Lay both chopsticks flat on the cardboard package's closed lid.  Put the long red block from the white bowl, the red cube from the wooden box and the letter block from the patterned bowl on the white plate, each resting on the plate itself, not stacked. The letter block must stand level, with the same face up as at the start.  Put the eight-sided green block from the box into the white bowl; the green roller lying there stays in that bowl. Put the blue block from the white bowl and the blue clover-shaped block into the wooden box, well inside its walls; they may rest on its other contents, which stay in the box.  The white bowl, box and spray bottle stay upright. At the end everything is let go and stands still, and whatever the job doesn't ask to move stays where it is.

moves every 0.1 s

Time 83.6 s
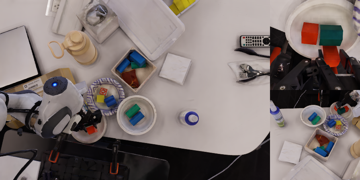C585 R458783235515591462593500537037e408621230

R500499499500500500513
hold
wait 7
R498491500
R496484500
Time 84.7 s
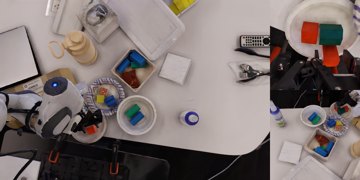C585 R458783235515591462593500537050e408620229

R495472507503499501500
R492463512505498502500
R495454524509496505500
R500448534513494508500
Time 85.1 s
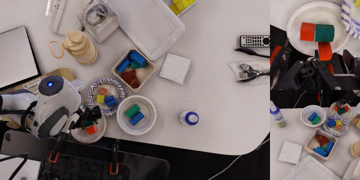C585 R458775240516594468592498540050e409613224

R511460537514493509500
R520473536513493510500
R527486534512494509500
R525494527509496508500
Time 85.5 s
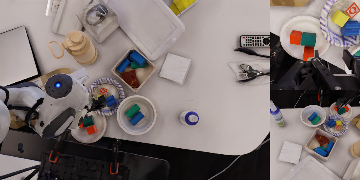C585 R464767251510598482589499546050e420604222

R523505523509496507500
R519512522508496507500
R516516520508495506500
R515516519507496506500
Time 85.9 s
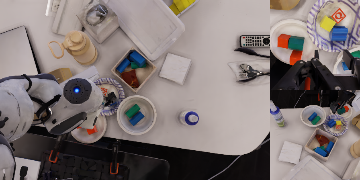C585 R471768255505599491587500549050e432604228

R513515517505497505500
R511515515504497504500
R508515513503498503500
R506516512503498502500
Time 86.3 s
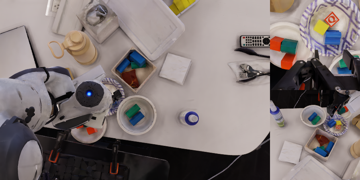C585 R474770258501600496586501551050e440605231

R506516510503498502500
R506516510502498502500
R507516510502498502500
R506515510
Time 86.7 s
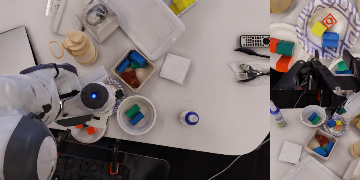C585 R476772259500600498585501552050e445607233

R504513508
R502511507
R501509506
R500508506
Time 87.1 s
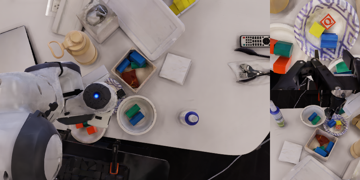C585 R476773260499600499585501553050e446608234

R500508506
R501508505
R502506503
R502504501
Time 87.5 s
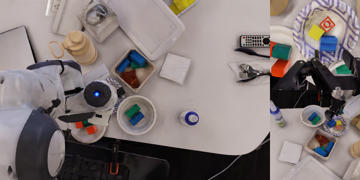C585 R476775261499600499585501553050e447609235

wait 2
R499498500
R499498500
R499498500
R499498500
R499498500
R499498500
R499498500
R499498500
R499504501
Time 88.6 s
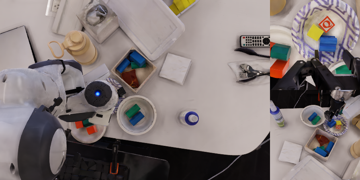C585 R476776261499600499585501553050e447610236

R500510503501498500500
R500516503
R502521502
R504523501
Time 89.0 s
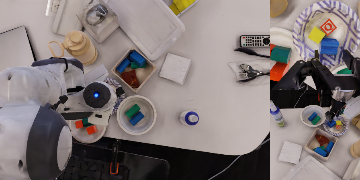C585 R475778262499600500584501554050e449612237

R504523500
R504522501
R503520501
R503516501
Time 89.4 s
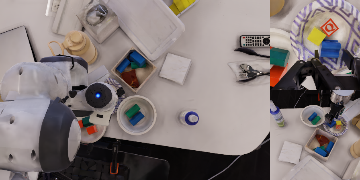C585 R476782261499600500584501554050e452616240

R502514499
R502513497
R502512497
R503510498
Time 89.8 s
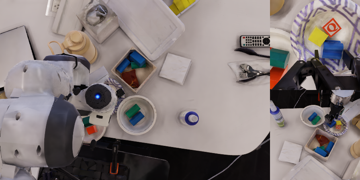C585 R475784261499600500584501554050e452618241

R503509499
R503507500
R503507500
R503506500
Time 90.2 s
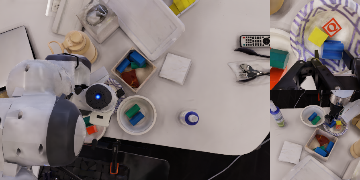C585 R475784261499600500584501554050e453618242

R503506500
R502505499
R501503499
hold
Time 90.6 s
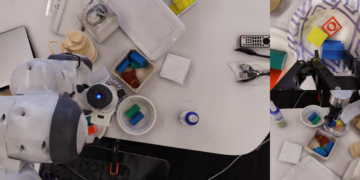C585 R476786260499600499584501554050e453620243

hold
R500498501
R500498501
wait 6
R500498500500500500460
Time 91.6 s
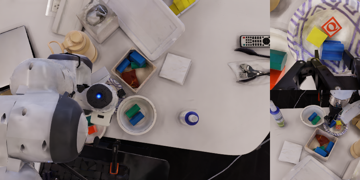C585 R476786261499600499584501554048e453620243

R500498500500500500460
R500498500500500500460
R499498500500500501461
R499498500500500501461
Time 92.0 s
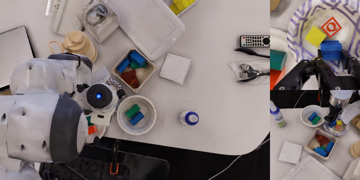C585 R476786261499600499584501554039e453620243

R499498500500500501461
hold
hold
R499500498
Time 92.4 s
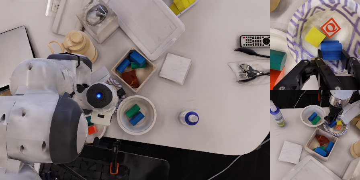C585 R476786261499600500584501555039e453620243

R499500498
R499493495
R499485492
R501473493
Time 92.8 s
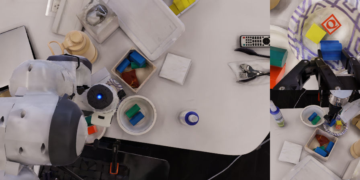C585 R477785260499600499584501554039e454619242

R502463496
R506452505
R507444512500501500490
R508455524500503500490
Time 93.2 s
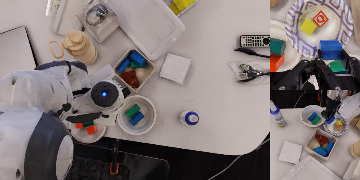C585 R481775261499600499584502555039e450609235

R507468534501504500490
R510482541501505500490
R511493534500504499490
R520500536500504499490
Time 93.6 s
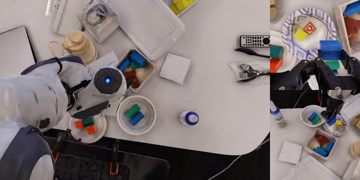C585 R483765270498600499586502550039e445604230

R526504539500504498490
R533507543500505498490
R540511542500505497490
R544514540499505497490
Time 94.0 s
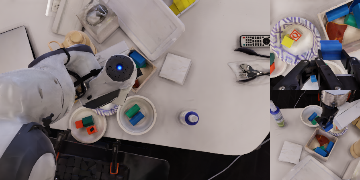C585 R491763279498600500589502545039e446606232

R546517536499504497490
R541527531499503498490
R533535526
R525539521
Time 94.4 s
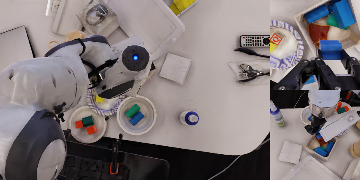C585 R502767284499600499591501541039e448612238

R515533518
R507531517
R503528516
R501526516
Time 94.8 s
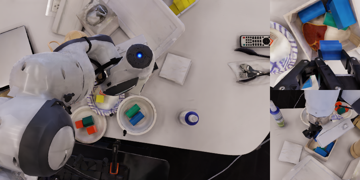C585 R504773285500600497591501541039e450618241

R502524515
R503522515503499499490
R504521515503499499490
R505521515503499499490
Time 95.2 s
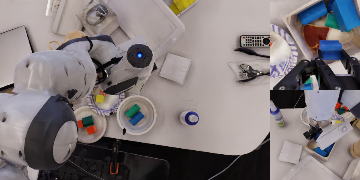C585 R503777285499600497592502540039e451621243

R505518514503498499490
R505518514504498499490
R505518514504498498490
R505516514504498498490
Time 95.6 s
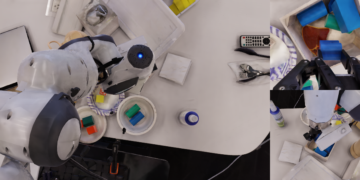C585 R504779285499600497592502540039e451622244

R505515513503498498490
R504513513503498498490
R504512513503498499490
R504511513503498499490
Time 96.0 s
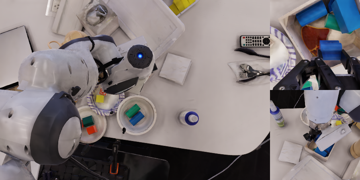C585 R504780286499600497592502540039e452623245

R504511513503498499490
R504510511503498499490
R503508507
R502505504
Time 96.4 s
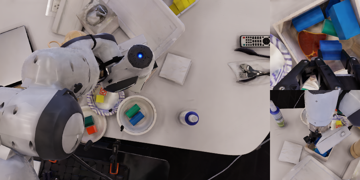C585 R505783288500600499591501541039e452626246

R501501502
hold
R499497500
R499497499
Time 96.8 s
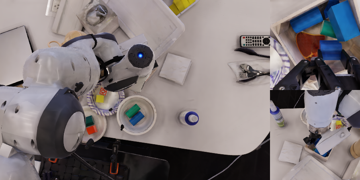C585 R505783289500600500591500542039e452627246

R499498499
R499498499
R499498499
R499498499
R499498499
R499498499
R499498499500500500514
R499498498500500500510
R499498499500500500510
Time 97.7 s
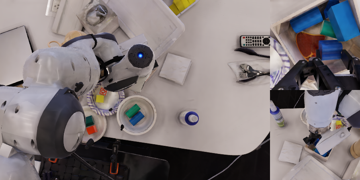C585 R505783289500600500591500542047e452627246

R499498498
R499498498
R499498498
R499498499
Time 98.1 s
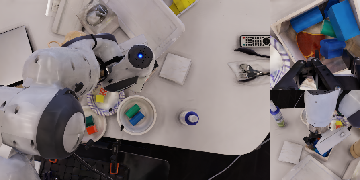C585 R505783289500600500591500542049e452626246

hold
hold
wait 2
R498494496
R496486493
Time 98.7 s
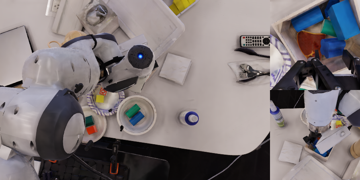C585 R505782288500600500591500541049e452625246

R494475489499498499500
R493466486498496499500
R489466475497493498500
R485469465495491498500
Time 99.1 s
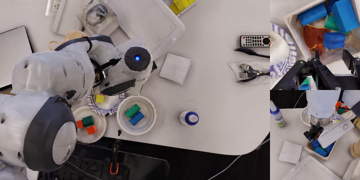C585 R504776286501600500590499544049e450620243

R485477465495492498500
R487485459495492497500
R489490456495491497500
R491494457496491497500
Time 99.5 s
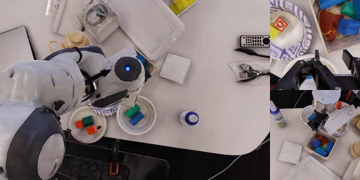C585 R499771273503600496586500551049e447612238

R496497455496491497500
R500498455496491497500
R502500457497491498500
R504505462498492498500
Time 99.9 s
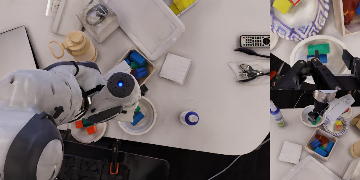C585 R498771259507599491580500560049e448610236

R505509470499494499500
R506511476499495499500
R506511483499496499500
R506510488
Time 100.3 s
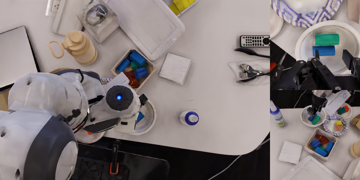C585 R499773251508599490577500564049e452610236

R505511491499498499500
R505511493
R506512493499499499500
R506514493
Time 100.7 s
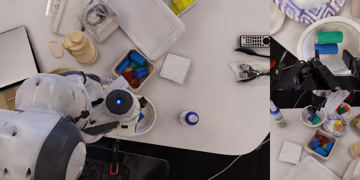C585 R499775249509599491575499566049e456611236

R506515493499499499500
R506515492499498499500
R506513494
R506511497
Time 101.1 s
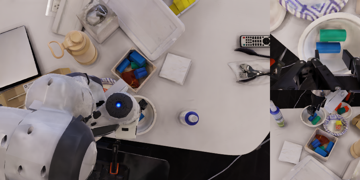C585 R500776247510599491574499567049e459612237

R505509499
R504509500
R503508501
R504508500
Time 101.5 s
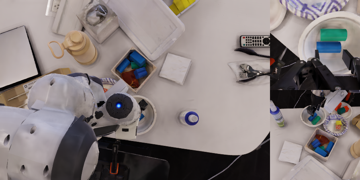C585 R500777246510599490574499568049e460612237

R504508501
R504507502
R503505502
R502503502
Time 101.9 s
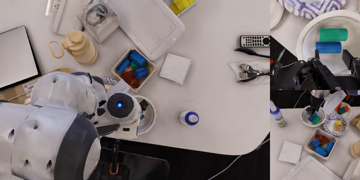C585 R501779246510599490574499567049e460614238

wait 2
R499498500
R499498500
R499498500
R499498500
R499498500
R499498500
R499498500
R499498500
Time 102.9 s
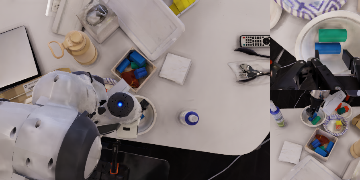C585 R501779247510599490574499567049e460615239

R501503501499501501516
R502508502499501501516
R503513502499501501513
R503517501
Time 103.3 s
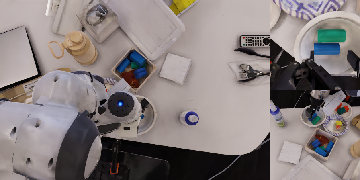C585 R501780247510599490574499567065e461615239

R503519499
R503519498
R504518498
R504516499
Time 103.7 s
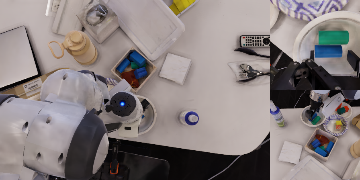C585 R502783247509599489575500567065e463618240

R502514498
R500514497
R500512497
R501510498
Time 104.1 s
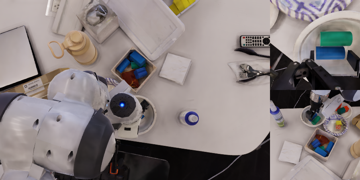C585 R501785246509599489575500567065e466619241

R502508499
R502506500
R502506500
R502506500
R502506499
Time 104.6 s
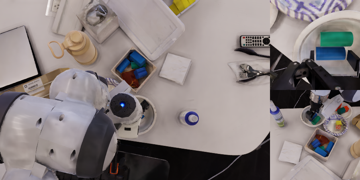C585 R501786246509599489575500567065e466620241

R502505499
R501503499
hold
hold
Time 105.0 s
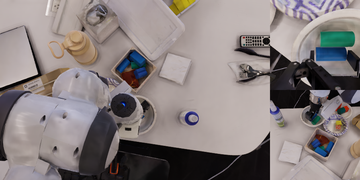C585 R502787245509599489575501566065e467622242

hold
hold
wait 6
R500498500500500500460
R500498500500500500460
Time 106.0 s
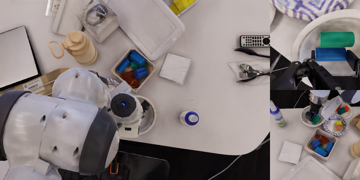C585 R502787246510599489575500566060e467622242

R500498500500500500460
R499498500500500500460
R499498500500500500460
R499498500500500500460
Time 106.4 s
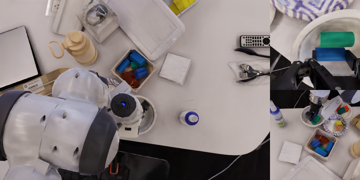C585 R502787246510599489575500566058e467621242

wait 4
R496491497
R493483495
R493469498
R492458502
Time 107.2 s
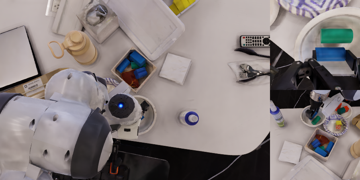C585 R502784245511599489574500567058e465619241

R491457507500494502490
R490459510500486502490
R491467512500480502490
R495473511499476502490
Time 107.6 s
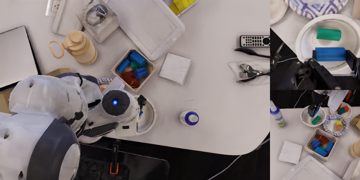C585 R500771249513599491564498577058e453609235

R500480514498474502490
R503484518498472502490
R505490522498472502490
R505494524499471502490
